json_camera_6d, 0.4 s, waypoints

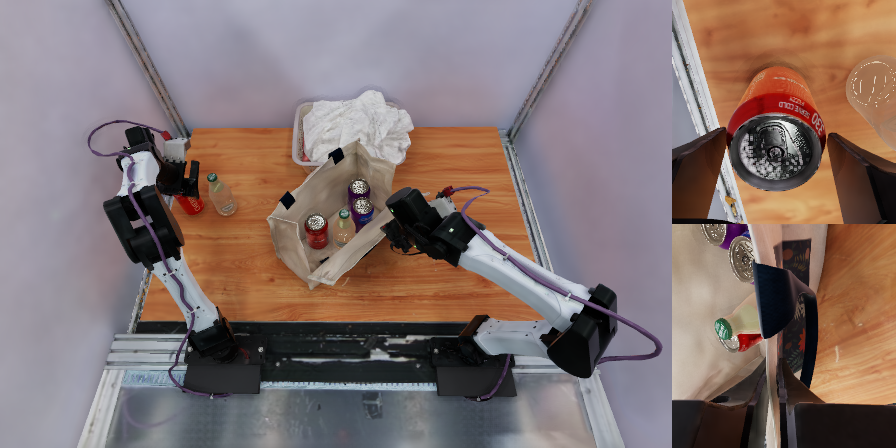R 122 11 875, -12 -20 97, 58 78 23, 5. L -447 -91 1077, 9 7 99, 99 12 -9, 80. Camera 970, -2 -50 -87
{"right": {"position": [0.122, 0.011, 0.875], "rotation": [0.807, -0.591, -0.015, 0.578, 0.783, 0.232], "gripper": 0.005}, "left": {"position": [-0.447, -0.091, 1.077], "rotation": [0.130, -0.990, 0.058, 0.988, 0.125, -0.094], "gripper": 0.080}}

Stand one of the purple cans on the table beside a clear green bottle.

{"right": {"position": [0.122, 0.011, 0.875], "rotation": [0.808, -0.589, -0.012, 0.575, 0.783, 0.238], "gripper": 0.000}, "left": {"position": [-0.406, -0.098, 0.971], "rotation": [0.140, -0.987, 0.079, 0.986, 0.132, -0.102], "gripper": 0.080}}
